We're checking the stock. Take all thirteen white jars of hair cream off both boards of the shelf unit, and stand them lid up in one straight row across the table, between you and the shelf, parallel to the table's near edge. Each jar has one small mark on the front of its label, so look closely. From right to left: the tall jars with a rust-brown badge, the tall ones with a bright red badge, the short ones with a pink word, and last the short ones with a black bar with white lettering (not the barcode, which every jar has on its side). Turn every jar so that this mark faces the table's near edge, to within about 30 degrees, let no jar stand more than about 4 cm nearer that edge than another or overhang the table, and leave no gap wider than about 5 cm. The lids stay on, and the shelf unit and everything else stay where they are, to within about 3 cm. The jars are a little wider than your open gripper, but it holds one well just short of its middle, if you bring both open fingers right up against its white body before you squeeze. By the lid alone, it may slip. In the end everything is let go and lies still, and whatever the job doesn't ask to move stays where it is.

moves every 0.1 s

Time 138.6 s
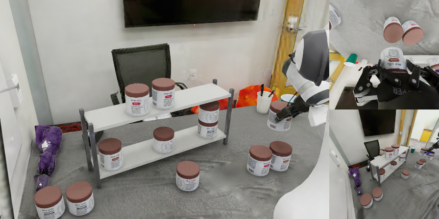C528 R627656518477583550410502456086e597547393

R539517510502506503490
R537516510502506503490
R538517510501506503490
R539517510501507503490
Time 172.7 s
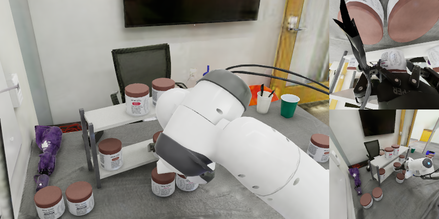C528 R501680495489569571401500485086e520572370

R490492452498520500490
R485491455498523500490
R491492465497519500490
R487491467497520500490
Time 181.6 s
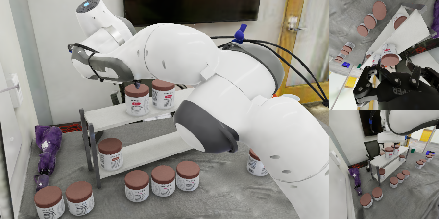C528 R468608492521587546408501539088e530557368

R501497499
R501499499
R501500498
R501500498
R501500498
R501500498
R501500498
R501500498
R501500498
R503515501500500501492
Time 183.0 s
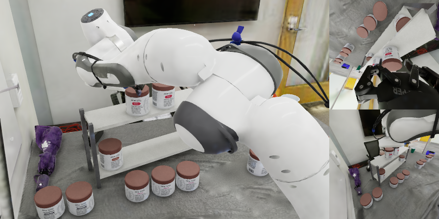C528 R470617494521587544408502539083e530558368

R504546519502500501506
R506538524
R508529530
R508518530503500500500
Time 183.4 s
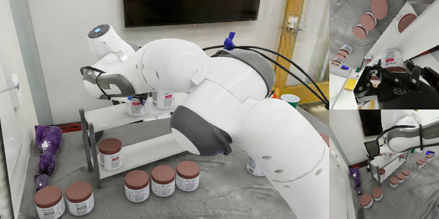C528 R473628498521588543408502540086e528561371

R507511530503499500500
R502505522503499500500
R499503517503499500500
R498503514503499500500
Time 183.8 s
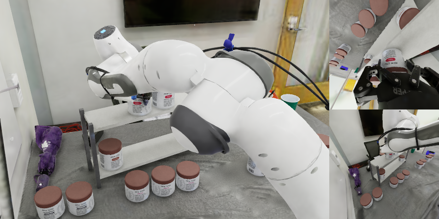C528 R475630502520588543408501540086e528562373

R497503512503499499500
R497503512503499499500
R497503512503500499500
R497502511503500500460
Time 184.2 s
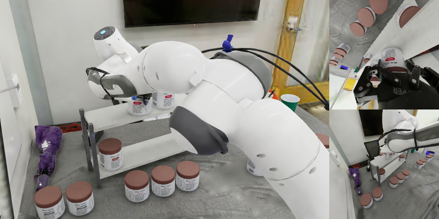C528 R474630503520587545408501539086e528563374

R497501508502500500460
R498500504501500500460
R498499502
R499491496
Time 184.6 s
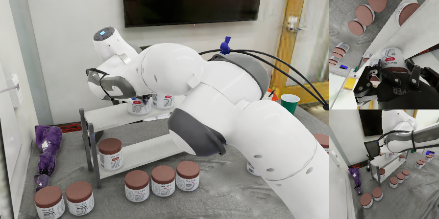C528 R474630505520587545408501539086e527564374

R500483489
R500476484
R501469478
R503469479
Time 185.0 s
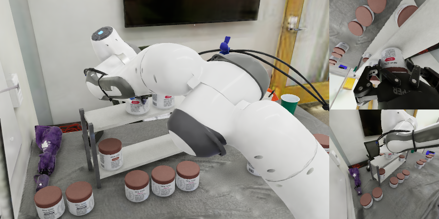C528 R472629503519587546408500538086e527564374

R507472482
R510478485
R513482488
R513484488
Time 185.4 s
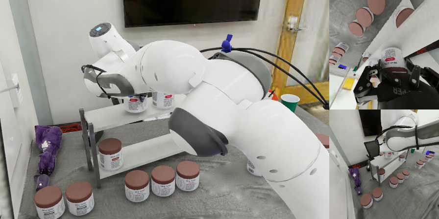C528 R471626502519587546408500538086e528562372

R513485488
R511485489
R507488491
R504493494
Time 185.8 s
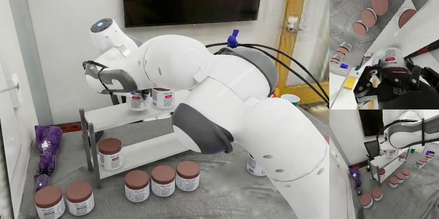C528 R474622499520587545408501539086e529559370

R501498498
hold
R499502502
R498502503
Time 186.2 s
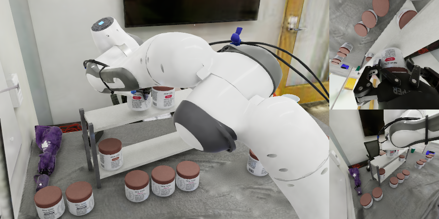C528 R475622498520587545408501540086e530558370

R497501503
R497500503
R497500503
R497500504
R497500504
R497500504
R502500489
R506500475
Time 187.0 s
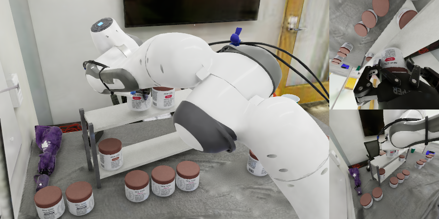C528 R475622498521586546408501540086e530558368

R510500462
R517502451
R524504446498499502490
R529507446497498503490
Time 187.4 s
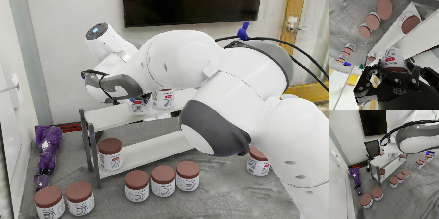C528 R477621488523584549408502540086e533552360

R538514454496497504490
R544522461495497504490
R546526467495496504490
R547529477495496504490
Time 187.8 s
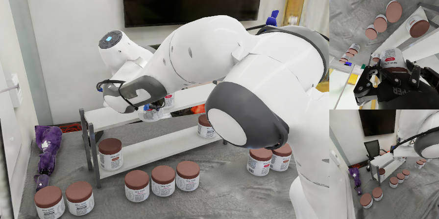C528 R488625480523584550408502539086e542544354

R545531484495495505490
R543531490495495505490
R542531494495495504490
R541530496496495504490
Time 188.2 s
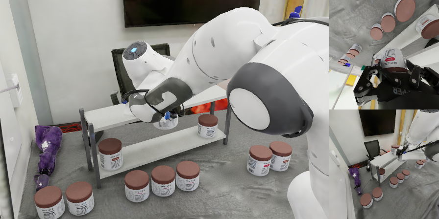C528 R500631480521584549407502536086e549540354

R538529498496495504490
R538528499496494504490
R539528500496494503490
R539527502496493503490
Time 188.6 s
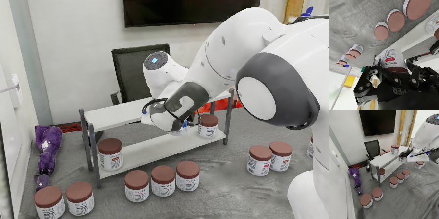C528 R513640482519585549406501534086e554538356

R541527504497493502490
R541527506497493502490
R541526506497493502490
R540526506497493502490e517497518
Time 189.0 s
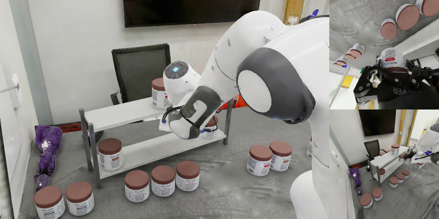C528 R526648485518585550405502531086e555538359

R539526507497493502490
R538526506498493503490
R538525506498493503490
R539525507498493502490
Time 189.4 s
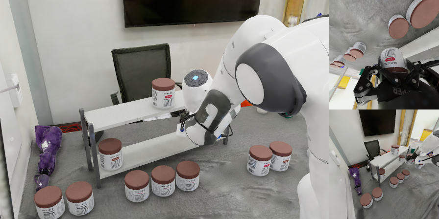C528 R538655488515586550404502526086e557538365

R539525507498494502490
R539525508499495502490
R540525508499495502490
R540525509499495502490
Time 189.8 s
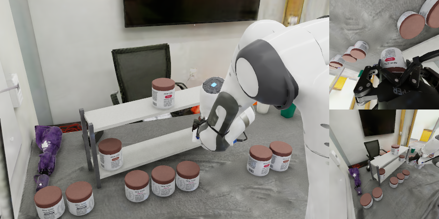C528 R549663491512586549402501522086e559540372

R541527508499495501490
R542527509500496501490
R541526508500496501490
R540529505500496502490
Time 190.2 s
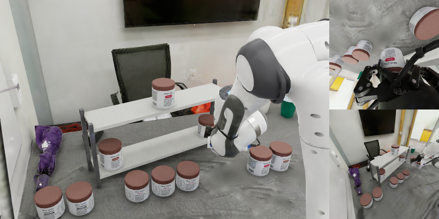C528 R561671494511587549402502518086e562543381

R538531503500496502490
R537532501501497501490
R532535496501497501490
R526539491
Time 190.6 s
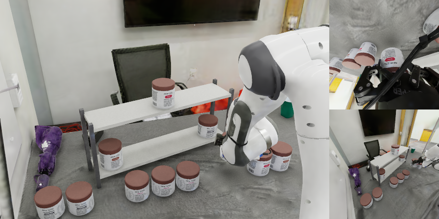C528 R571681495509587549401501516086e565547390

R521540488
R516541486
R512540486
R508533490
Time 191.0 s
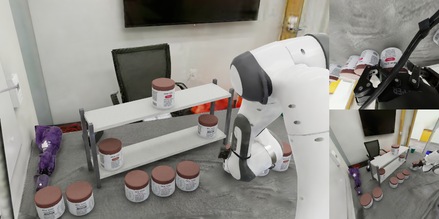C528 R575694491508587548401501514086e563554398

R507527493
R506517497
R506510502
R507503504
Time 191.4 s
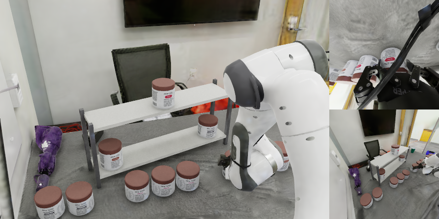C528 R574700490507587549401501512086e561559402

R507503503
R507503501
R507503500
R507503500501502501514
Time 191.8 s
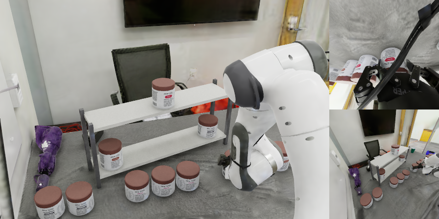C528 R574700490507587549401501512086e561559402

R507503500
R507503500
R507503499
R505504497
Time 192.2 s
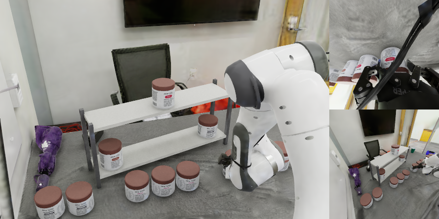C528 R575700491506586550401499514088e562560403

R504503497
R504503497
R504502497
R503502497
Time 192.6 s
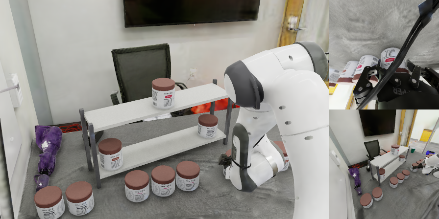C528 R576700491507586550401499515088e562560403

R503501498
R501497493
R500492489
R498484482
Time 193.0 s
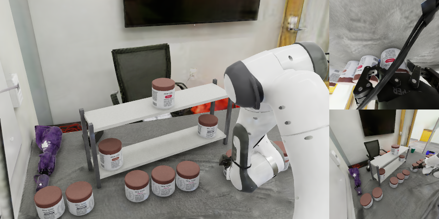C528 R576701490507586550401500514088e562559403

R497475476
R494456470
R491439466
R488428462
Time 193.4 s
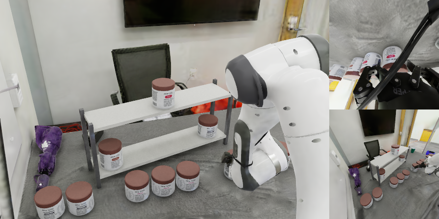C528 R578692486509585552401502514088e561553396

R486424458
R485444462497500503500
R483468467496500505500
R485488473496499505500
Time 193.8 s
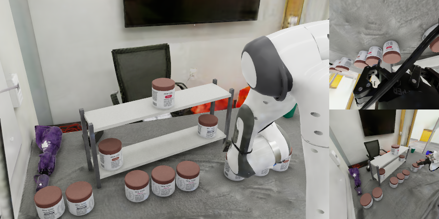C528 R576676481510585552401502514088e564541380

R492496481497500503500
R494497487497500502500
R492496490498500502500
R491496493499499503500
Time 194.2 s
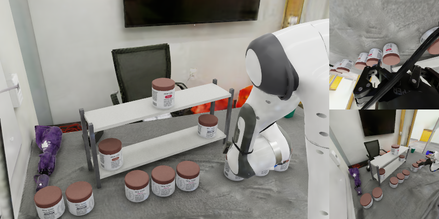C528 R575676478509586550401502514088e566540378

R494496495
R498497497
R500499499
R501499500
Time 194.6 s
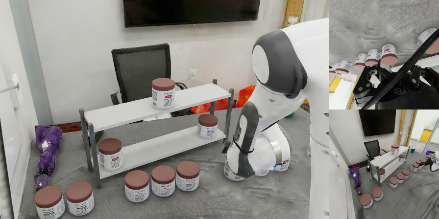C528 R574675476507586550401500514088e568539376

R502500501
R502501502
R502501502
R502501502
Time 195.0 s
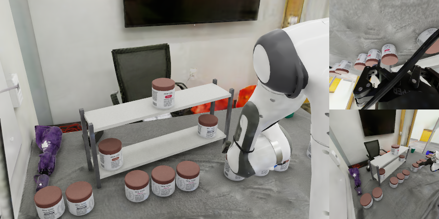C528 R574675476507586550401499514088e568538376

R501501502
hold
R499501502
R498501502
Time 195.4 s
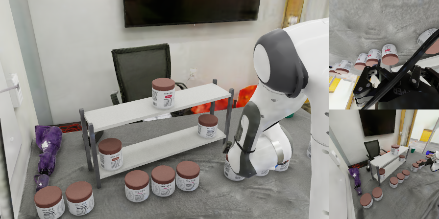C528 R575675476507587550401500514088e568538376

R498501502
R498500502
R499500502
R500500502
R500500502
R499500505e496502502
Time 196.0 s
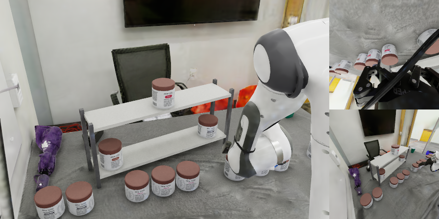C528 R574675476506587550401500513088e568539376

R496499513501499499500e495504506
R492498524501496498500e495507512
R488499537502494496500e494511520
R485501548502492496500e495515528
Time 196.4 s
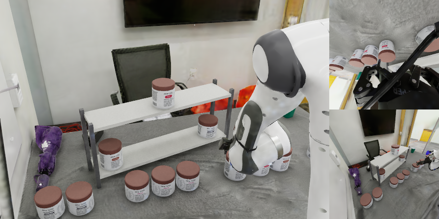C528 R571673483504585552400501507088e569540379

R481504557502490495500e497519535
R478507562502489496500e502523541
R477509566502489497500e508526545
R477510568502489498500e514528546
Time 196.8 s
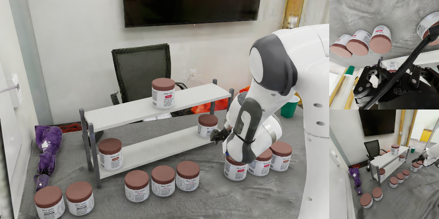C528 R563672500499583555400504493088e571545388

R478508568503490500500e520530546
R480504568504491502500e525530543
R482499565505493503500e529529539
R486495560505494504500e530527534
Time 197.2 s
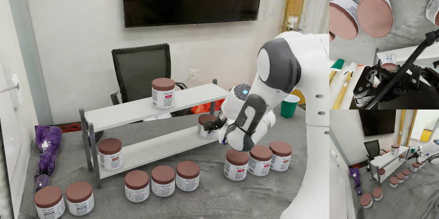C528 R558670518492580559401503483088e579551399

R492492553505495504500e528525528
R494493543504497504500e524521522
R494498529503497502500e515517516
R493504516e507513512
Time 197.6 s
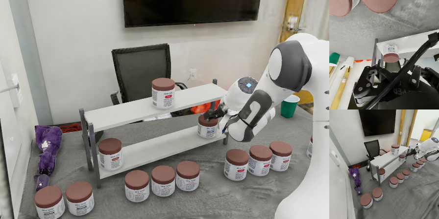C528 R559664531487576564402500480088e587555404

R492509507
R491511502
R490511500
R491511499
